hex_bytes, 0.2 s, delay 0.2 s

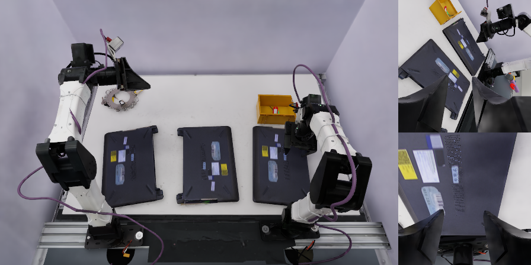R 332 844 433, 3 99 16, 99 0 -17, 56. L -194 614 570, 93 23 30, 37 -74 -57, 36. Camera 950, -2 85 53, 100 3 0

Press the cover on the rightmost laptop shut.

7FA7FE8EC7F67527FDFFF8008008008008008009D8
